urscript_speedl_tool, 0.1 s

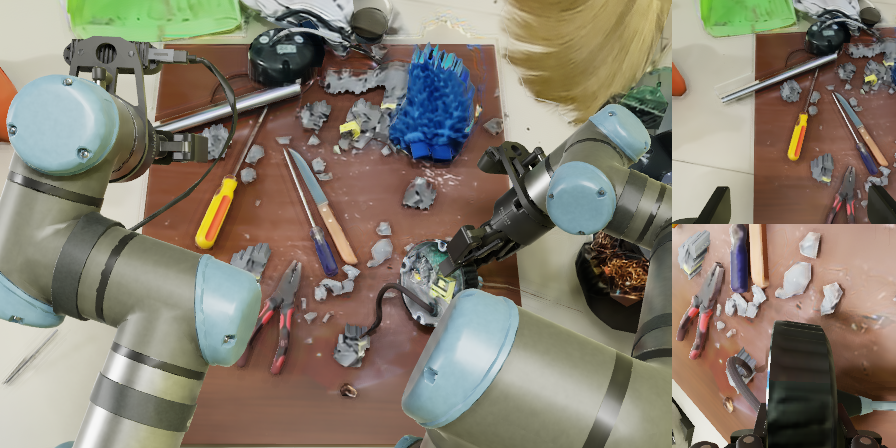R 172 1166 494, -56 80 -22, 74 60 29, 42. L -208 842 495, 1 89 47, 100 1 -4, 87. Camera 1263, 0 90 43, 100 0 0

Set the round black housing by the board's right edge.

speedl(in_tool([0.001, 0.001, 0.006, 0.00, 0.00, 0.00]), a=5) # right
rq_move(251) # right
speedl(in_tool([0.000, 0.000, 0.000, 0.00, 0.00, 0.00]), a=5) # left
rq_move(1) # left
